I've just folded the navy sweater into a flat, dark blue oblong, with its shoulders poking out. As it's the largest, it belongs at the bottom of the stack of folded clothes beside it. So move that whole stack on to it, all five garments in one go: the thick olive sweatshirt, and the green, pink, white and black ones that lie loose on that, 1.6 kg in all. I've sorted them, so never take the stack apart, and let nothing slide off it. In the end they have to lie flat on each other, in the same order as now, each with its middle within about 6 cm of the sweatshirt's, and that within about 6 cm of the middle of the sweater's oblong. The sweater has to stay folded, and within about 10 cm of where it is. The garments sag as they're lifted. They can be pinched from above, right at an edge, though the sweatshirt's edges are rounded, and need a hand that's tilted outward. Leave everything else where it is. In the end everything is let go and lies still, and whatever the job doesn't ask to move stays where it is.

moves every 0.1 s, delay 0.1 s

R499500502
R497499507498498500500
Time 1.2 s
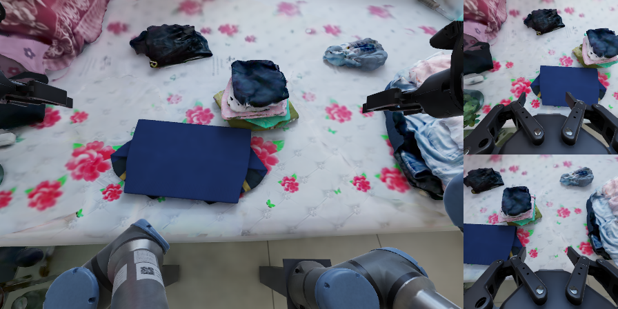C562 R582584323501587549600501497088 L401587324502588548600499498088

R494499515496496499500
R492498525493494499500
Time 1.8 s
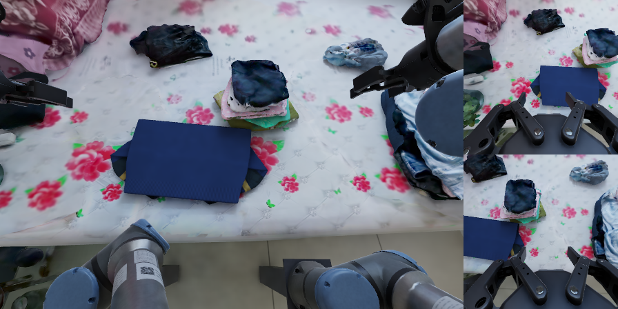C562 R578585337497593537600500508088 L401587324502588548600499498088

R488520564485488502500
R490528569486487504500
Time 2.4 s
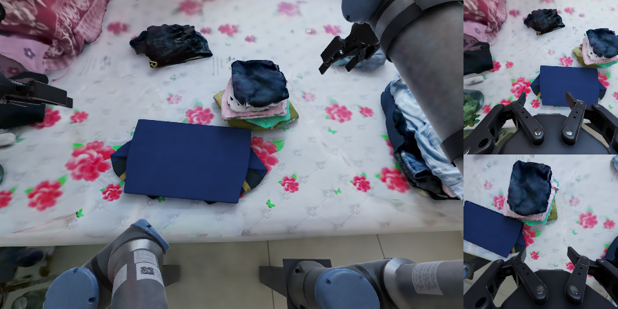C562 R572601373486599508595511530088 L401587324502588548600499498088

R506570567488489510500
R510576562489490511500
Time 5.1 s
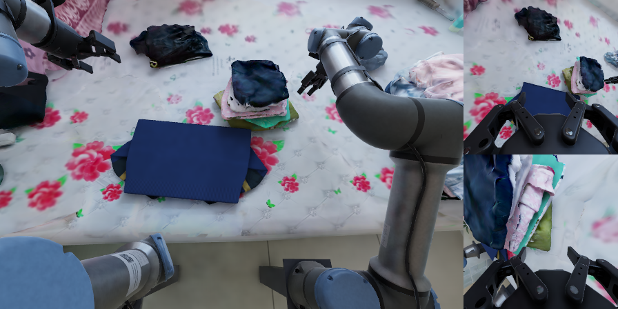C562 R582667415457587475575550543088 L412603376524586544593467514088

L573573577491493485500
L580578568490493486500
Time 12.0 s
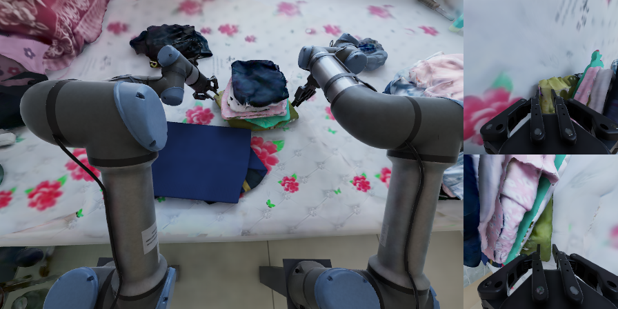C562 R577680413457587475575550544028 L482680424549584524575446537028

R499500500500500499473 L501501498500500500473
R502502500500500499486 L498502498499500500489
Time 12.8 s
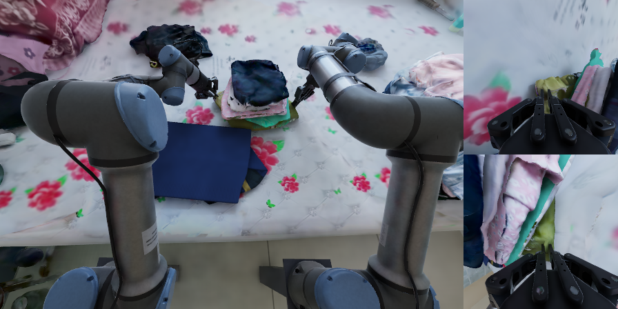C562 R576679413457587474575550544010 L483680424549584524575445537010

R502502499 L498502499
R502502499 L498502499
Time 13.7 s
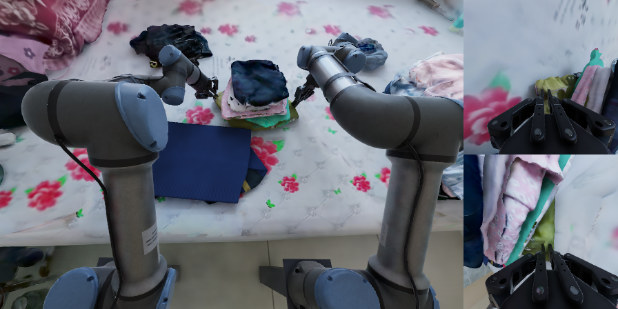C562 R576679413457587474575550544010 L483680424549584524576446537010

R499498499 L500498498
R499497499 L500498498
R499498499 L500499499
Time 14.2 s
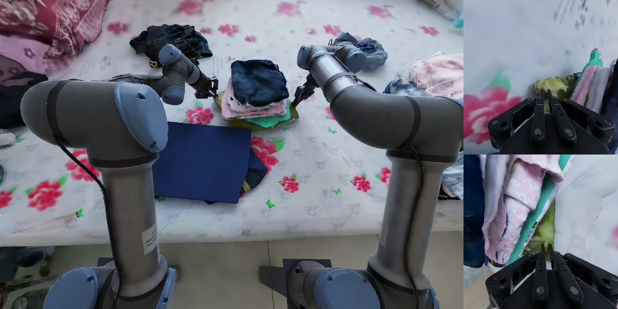C562 R576679413458587474575550544010 L483680424549584524576446537010

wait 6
R499495499501498501490 L500496499
R499492499502497501490 L500492499
R499486499502497501490 L501486499
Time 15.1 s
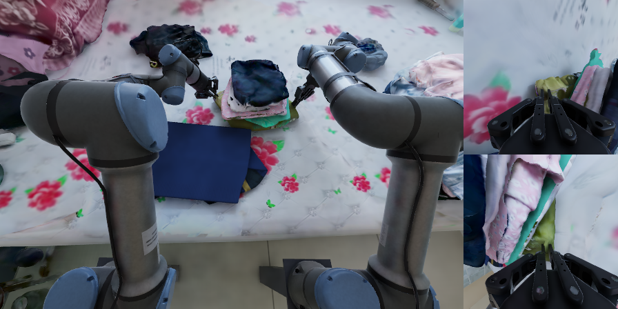C562 R576679412457587474574550545010 L483679423549584524576446537010

R499482500 L501482499
R498477500 L502477500
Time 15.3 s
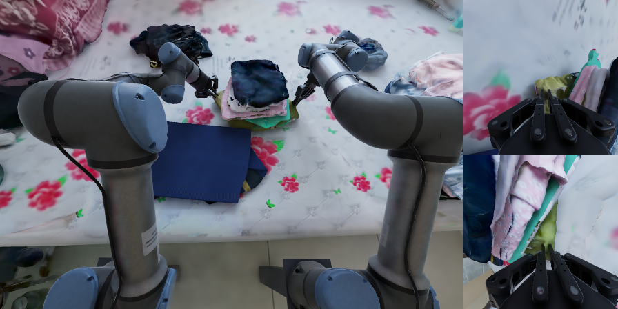C562 R576676412457587475573550547010 L483678423548584524576446537010

R497474500 L504473500
R495470501 L506469500
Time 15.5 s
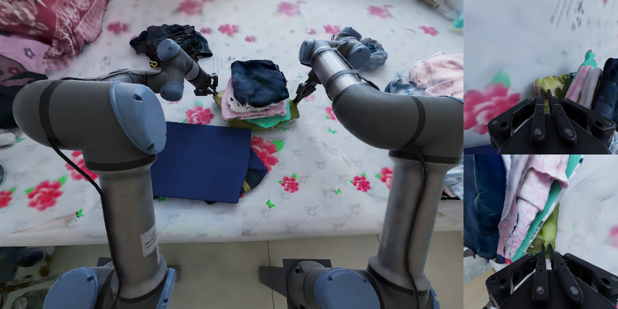C562 R576673412457587474573550547010 L483674423548584523576446537010

R494467501 L506466499
R494466502 L506465500
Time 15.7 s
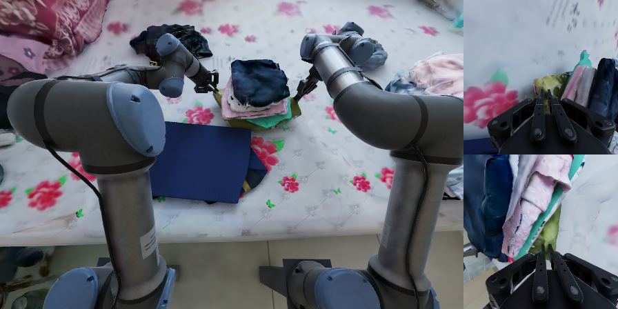C562 R575668412457587474573550547010 L484669423548584523576446537010

R494465501 L505464500
R497468501 L503466501
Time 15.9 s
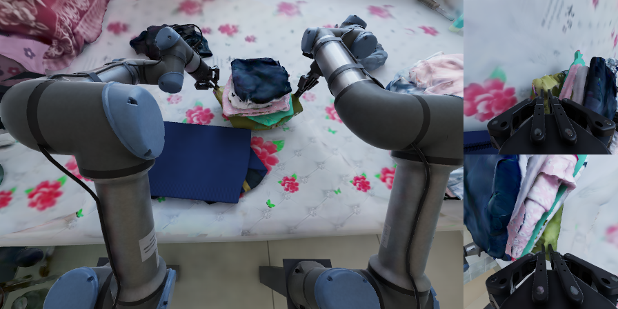C562 R574663412457587474573550547010 L485664423548584523576446537010

R498469501 L501468500
R500480501 L500479501
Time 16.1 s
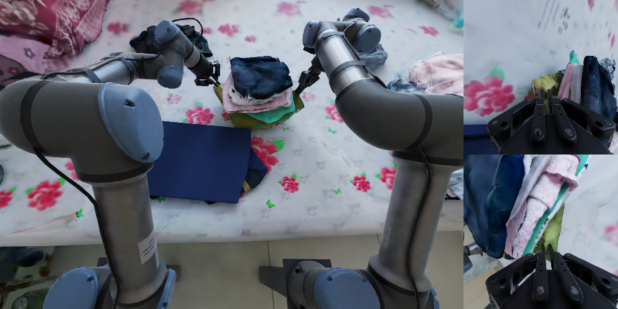C562 R573658412457587474573550547010 L486659423548584523576446537010

R500488501 L500488501
R500496500 L500495501
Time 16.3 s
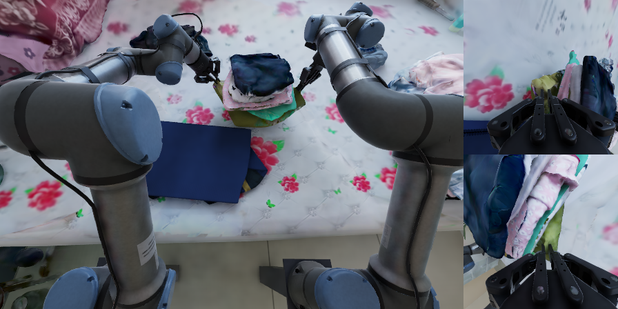C562 R573655413457587474573550547010 L486656423548584523576446537010

R500496500 L500495501
R500496500 L500495501
R500496500 L500496501
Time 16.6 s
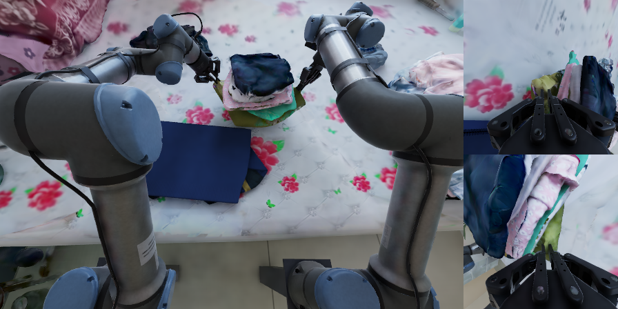C562 R573655413457587474573550547010 L486656423548584523576446537010

R500497500 L500497501
L500498500
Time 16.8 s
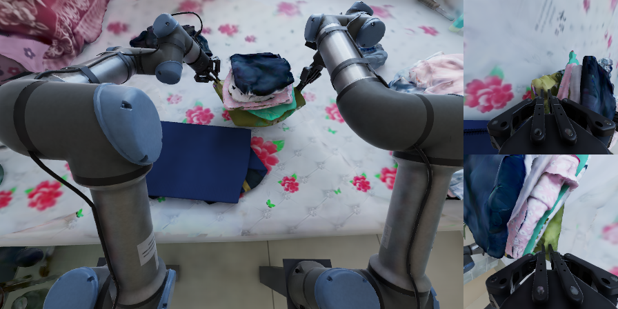C562 R573654413457587475573550547010 L486655423548584524576446537010

L500498500
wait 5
R499485498501500500491 L498485499502500499490
R497471497503500500491 L497471497504500499490
R490462491504500500491 L490463490505500499490
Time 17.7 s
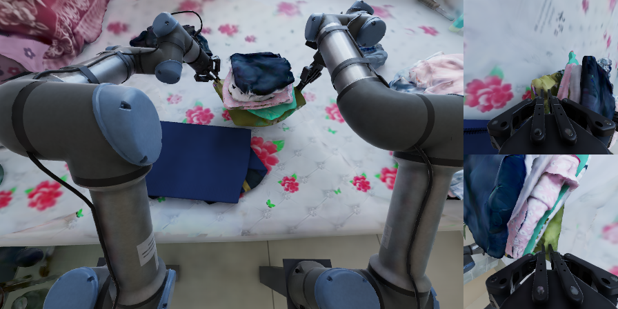C562 R573652412457587475573549547010 L486652423549584524575445536010

R485465486505500500491 L483466485505500500490
R483478483503500499491 L482479484
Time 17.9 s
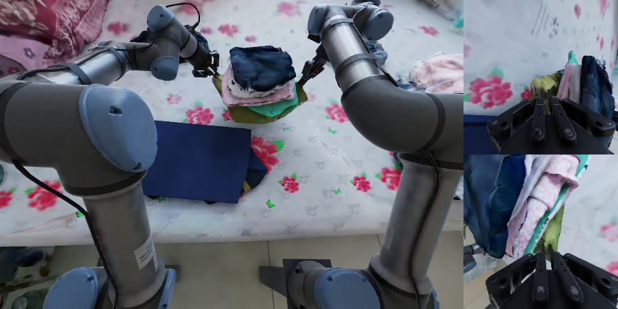C562 R571645411457588477573548548010 L484646421549583527575444535010

R487487486 L485487487
R489494489501500499491 L487495489
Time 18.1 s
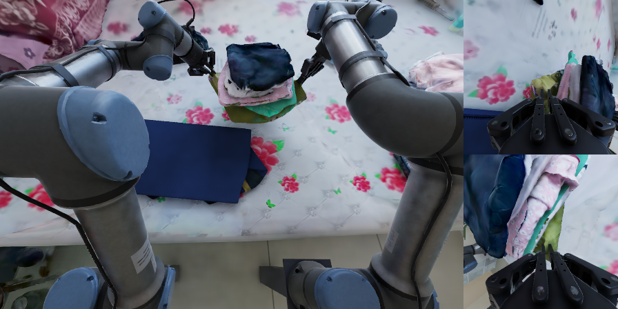C562 R568641408458588479573547549010 L481642418549582529575443534010

R489495489 L487495489502500499490
R489494489502500500491 L487495489
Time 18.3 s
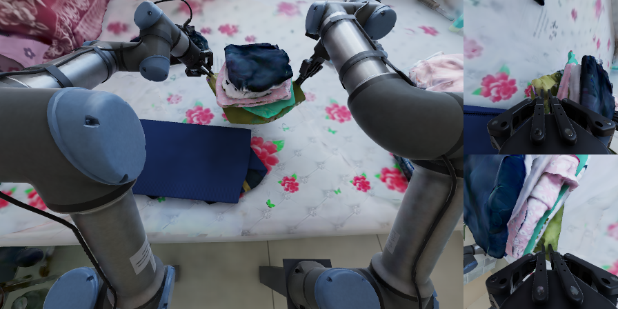C562 R566640406458588479574546550010 L479641416549582529575443533010

R489494489 L487495489
R489494488 L487494489
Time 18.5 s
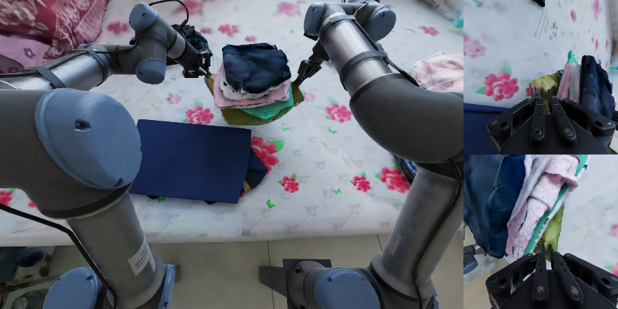C562 R564640404458589480573546550010 L477640414550581530575442533010

R492496491 L490497492
R492498491 L490499492
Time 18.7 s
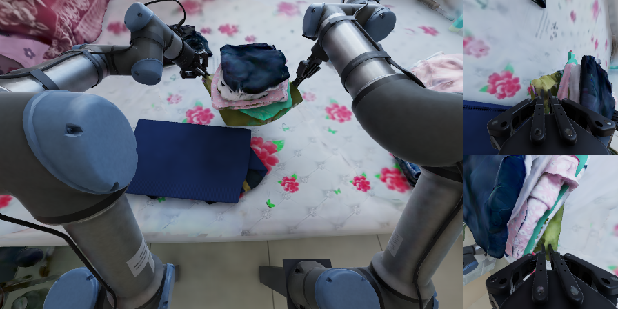C562 R562639402458589481573546550010 L475639412550581530575442533010

R491499491 L490500491
R488499488 L487500488
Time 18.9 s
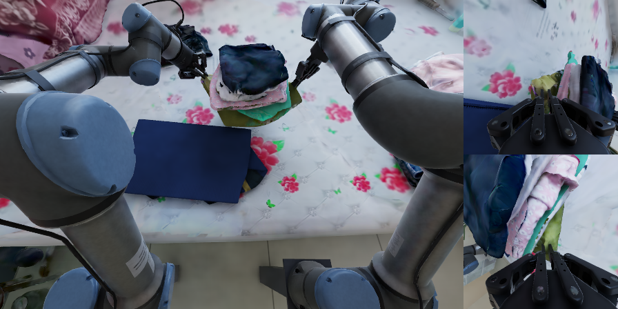C562 R561638400458589481573546550010 L473639410550581530575442533010

R488499488 L487500488
R488499488 L487500489
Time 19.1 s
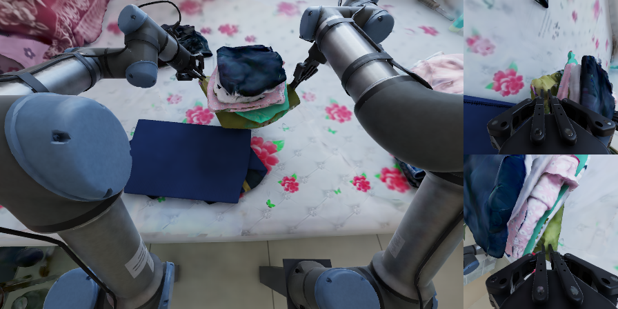C562 R559638398458589481573546550010 L471639408550581530575442533010

R488499488 L487500489
R489499488 L487499489
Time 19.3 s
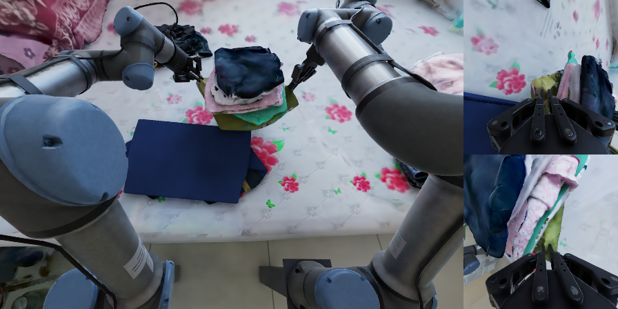C562 R557638396458589481573546550010 L469640406550581530575442533010

R488499488 L487499488
R492500492 L490500492
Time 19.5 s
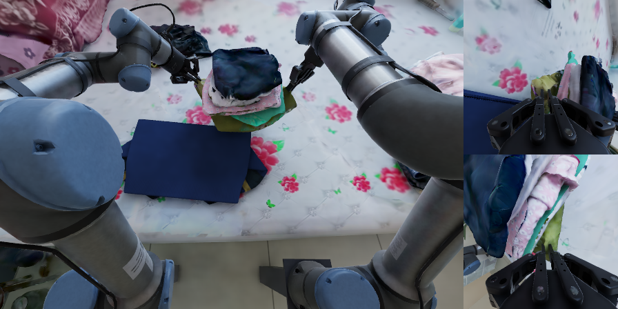C562 R555638394458589481573546550010 L467639404550581530575442533010

R492500492 L490500491
R491500491 L490500491
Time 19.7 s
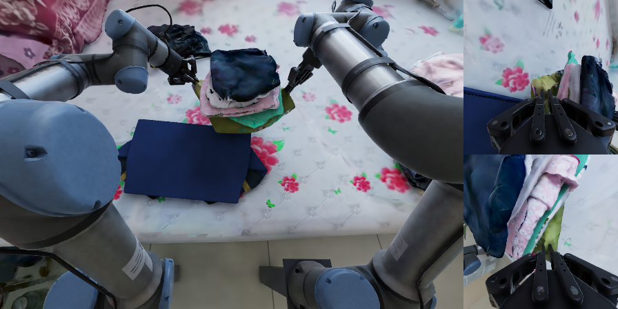C562 R553638392458589481573546550010 L465639403550581530575442533010

R488499487 L487500488
R488499488 L487501488
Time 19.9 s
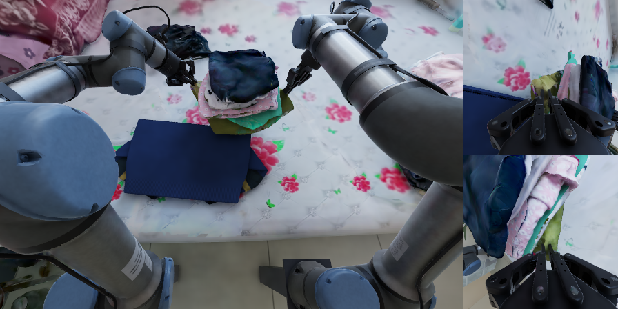C562 R551638391458589481573546550010 L464639401550581530575442533010

R488499488 L487501488
R489500488 L487500488
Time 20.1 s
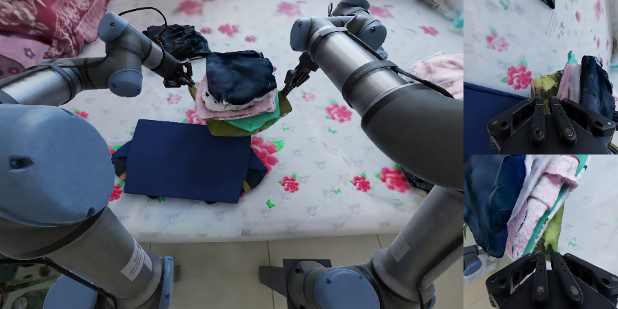C562 R549638388458589481573546550010 L462639399550581530575442533010

R489499488 L487500488
R489500488 L487500488
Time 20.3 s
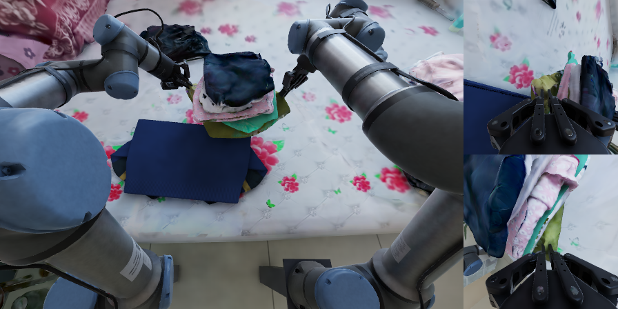C562 R547638386458589481573546550010 L459639396550581530575442533010

R492499492 L491500492
R492500491 L491500492
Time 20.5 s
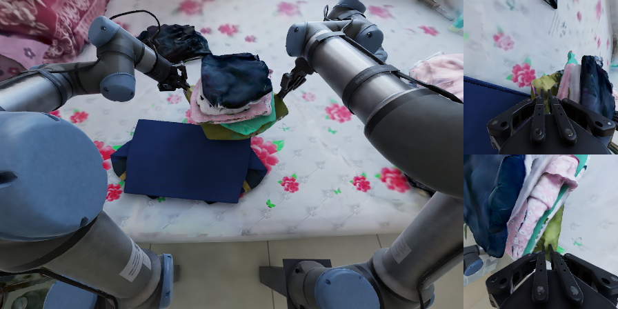C562 R545638384458589481573546550010 L457639394550581530575442533010

R491499490 L490500491
R488500487 L487501487
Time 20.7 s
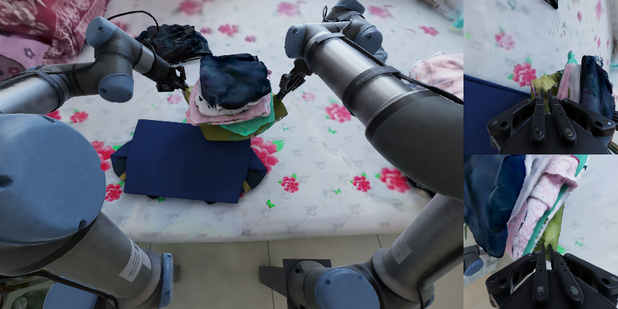C562 R544638383458589481574546550010 L456639393550581530575442533010

R488499488 L487500488
R488500488 L487501488
